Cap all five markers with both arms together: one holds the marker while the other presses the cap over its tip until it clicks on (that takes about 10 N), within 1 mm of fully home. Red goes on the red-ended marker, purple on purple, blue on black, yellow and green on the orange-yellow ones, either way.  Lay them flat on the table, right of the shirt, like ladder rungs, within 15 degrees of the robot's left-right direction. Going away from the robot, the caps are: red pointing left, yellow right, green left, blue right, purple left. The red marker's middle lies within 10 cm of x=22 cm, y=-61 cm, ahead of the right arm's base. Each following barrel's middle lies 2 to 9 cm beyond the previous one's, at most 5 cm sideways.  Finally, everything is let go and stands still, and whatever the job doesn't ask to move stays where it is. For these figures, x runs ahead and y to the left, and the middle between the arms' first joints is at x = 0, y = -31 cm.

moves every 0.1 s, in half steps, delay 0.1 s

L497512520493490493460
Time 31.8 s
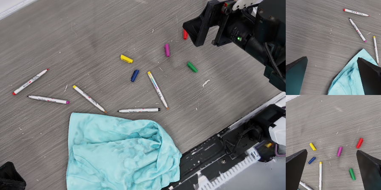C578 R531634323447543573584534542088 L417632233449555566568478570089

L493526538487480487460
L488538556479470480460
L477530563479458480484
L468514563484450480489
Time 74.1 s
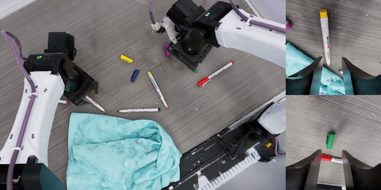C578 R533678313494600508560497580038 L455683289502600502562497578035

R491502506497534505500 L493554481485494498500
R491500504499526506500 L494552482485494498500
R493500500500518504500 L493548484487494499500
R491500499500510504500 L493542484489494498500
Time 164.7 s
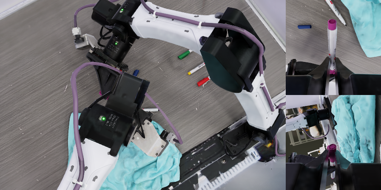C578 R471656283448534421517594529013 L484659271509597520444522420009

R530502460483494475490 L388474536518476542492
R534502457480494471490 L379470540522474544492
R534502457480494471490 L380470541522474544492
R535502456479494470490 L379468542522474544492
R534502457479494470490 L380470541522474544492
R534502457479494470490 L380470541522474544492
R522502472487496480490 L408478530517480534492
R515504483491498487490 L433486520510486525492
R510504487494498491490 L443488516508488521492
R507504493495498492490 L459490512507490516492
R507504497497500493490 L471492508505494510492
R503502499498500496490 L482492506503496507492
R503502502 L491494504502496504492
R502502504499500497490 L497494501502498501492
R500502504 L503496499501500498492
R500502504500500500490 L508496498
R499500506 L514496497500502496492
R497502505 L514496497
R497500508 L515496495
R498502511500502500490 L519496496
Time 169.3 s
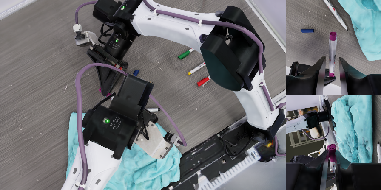C578 R471657285447534422518594528013 L486658270512597520444523420025

R501496498 L493452493501476503500
R502494501 L495462492499460502500
R500494500 L496488491496448502505
R499492502 L499504490493442503505
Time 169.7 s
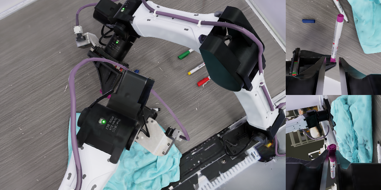C578 R471658284447534422519594528013 L485651270508597523456524414026

R500492500 L506518494493440503505
R500492500 L506530499491438504500
R499492502 L504538500491438504500
R500492500 L504536500491436504500
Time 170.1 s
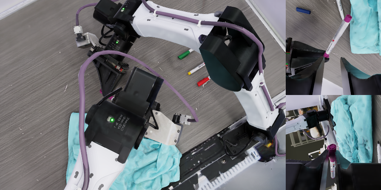C578 R471658284447534422519594528013 L486651270503597523477523405030

R505502508503498499490 L506532499493436503500
R509510515 L509530501493436503500
R520522532517492496490 L508530498493438503500
R528536546528486494490 L507532500493438503500
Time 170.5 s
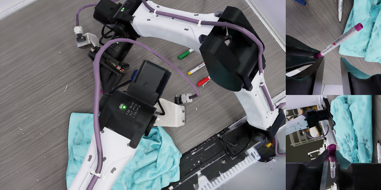C578 R471657284448534422518594529013 L486653271496598520505521402030

R536548563539482491490 L507534497493438503500
R547564567542478486490 L507534497493436503500
R557572564542474482490 L508534495492436502500
R561568561544470483490 L508532495492436502500
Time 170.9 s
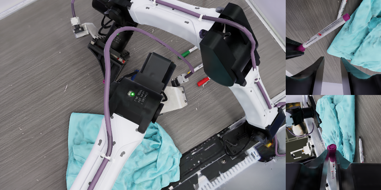C578 R473659292452549427514586548013 L487655273491598517533519407030

R562564563544470483490 L508532495492438502500
R564560564545468485490 L508532495493438503500
R565558569545468485490 L503534495493438503500
R564558571545468485490 L502534497493436503500
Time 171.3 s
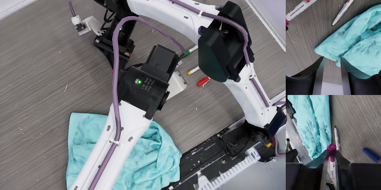C578 R480664301464568436507570571013 L489658274488599512560517422030

R565556574545466485490 L499534497492436502500
R566554576543466484490 L498534499492434502500
R564550578545464485490 L498534499492434502500
R565546581545464485490 L500536496492436502500
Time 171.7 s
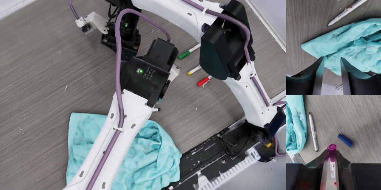C578 R486669310474582449497552585013 L490660275486599507580515442030

R566542579545464485490 L503536495493436500500
R567538582545462488490 L503536495493436500500
R568530583545462488490 L505534496491436499500
R565516588547460492490 L507536497492436497500
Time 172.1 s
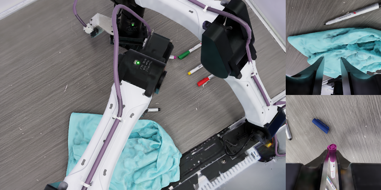C578 R494675318487592462485536592013 L489662276485599502593515467030

R560504592550460496490 L508536495492436497500
R559500594549458497490 L509538494492436497500
R559500594549458497490 L510536495492436497500
R558502595548458495490 L511538497493436496500
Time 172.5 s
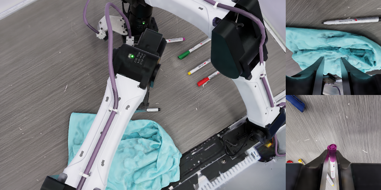C578 R502676327493598480468517593013 L489664277486599498599513495030

R563508596546456494490 L510538499493436496500
R562512598546454494490 L510538499493436496500
R554534579534462491490 L508540498492436497500
R545548564522470488490 L509544496490436496500
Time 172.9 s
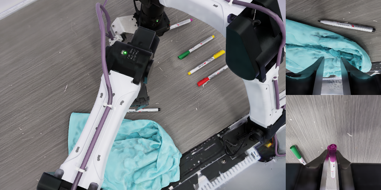C578 R511679337497600497451501587013 L489665278490599496597511524030

R526542545515480488490 L508544495489452498500
R518544528506486487490 L509548494489452498500
R520554513500492486490 L509548496492450497500
R522552507495496485490 L509550496492444497500
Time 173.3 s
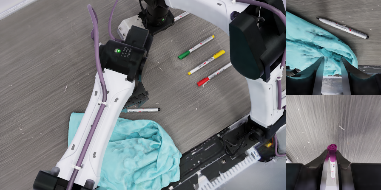C578 R512681341498600503445496583013 L489666278493599493590510543030

R522550502494498487490 L509546501495440497500
R522542502494498487490 L511538505498438496500
R521534504496498488490 L511534505500436496500
R521532504496498488490 L511528505503436495500
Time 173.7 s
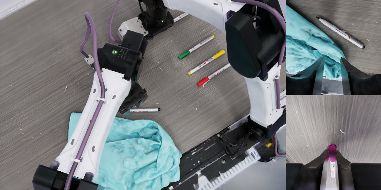C578 R512683341499600502444498583013 L488673278495599488573512567030

R521532504496500488490 L512520507505436496500
R520530503496500491490 L511510512508436495500
R515518502497500493490 L512508515510436495500
R508504503 L510512511508434495500
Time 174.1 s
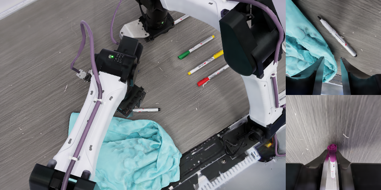C578 R514687341503600500444501583013 L488676278498599488555511583030

L511514509508434495500
L511514512507434497500
L510516511507434497500
L510516511507436497500
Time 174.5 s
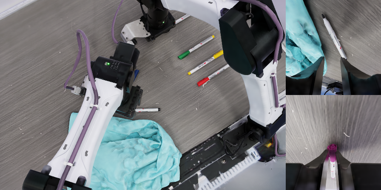C578 R515687342503600501444502583013 L488678278502600491525508597030

L508516510505436496500
L508510510505452496500
L506506509505468496500
L504504505504482498500
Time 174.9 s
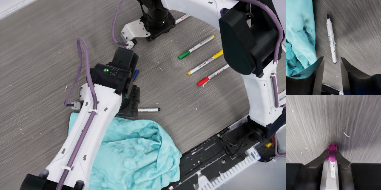C578 R515687342503600501444502583013 L488679278504600493503506600030

L503502499502490497500
L504502498501494498500
L503502495
L503502495
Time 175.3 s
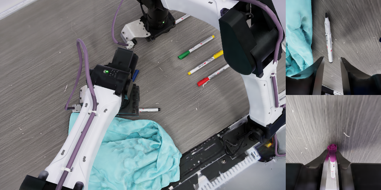C578 R515687342503600501444502583013 L488679279505600495497505600030

L502502497
hold
hold
hold
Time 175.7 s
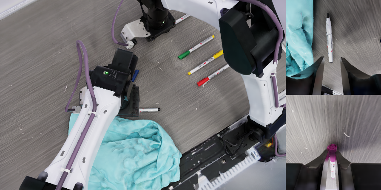C578 R515687342503600501444502583013 L488680279505600495496505600030

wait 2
R500498500500500500520
R500498500500500500520
R500498500500500500518
hold
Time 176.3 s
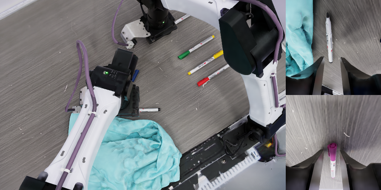C578 R515687342503600500444502583032 L488680279505600495496505600030

R495474504507502504500
R490452508511504509500
R485436505513520510500
R481422500516536512500
R480424494514550511507
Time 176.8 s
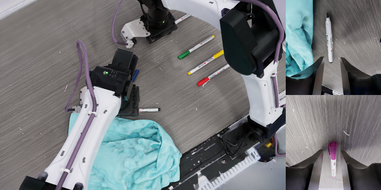C578 R515686342503600501446501584032 L488680279505600495496505600030

R481434488511556509507
R483450482506560506505
R488462478502562504500
R492470476501564503500
